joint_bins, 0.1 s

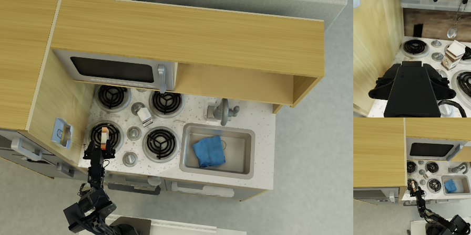R joints 39 11 61 34 -52 -11, 283 130 115, 91 15 -38, 17 -98 3, 39. Camera 53 -149 1249, 30 4 -95, 14 -99 0

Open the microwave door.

129 130 127 128 128 128 202
